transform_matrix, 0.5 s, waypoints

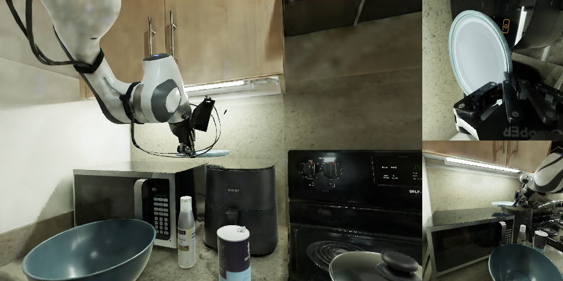R 649 64 340, 67 9 -74, -73 -10 -68, 10. Camera 10 -272 391, 92 38 -1, 38 -92 -2
matrix: 0.131 -0.730 0.671 0.649 -0.991 -0.098 0.087 0.064 0.002 -0.677 -0.736 0.340; gripper: 0.010

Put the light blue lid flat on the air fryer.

matrix: 0.144 -0.716 0.683 0.673 -0.990 -0.107 0.097 -0.038 0.003 -0.690 -0.724 0.340; gripper: 0.000
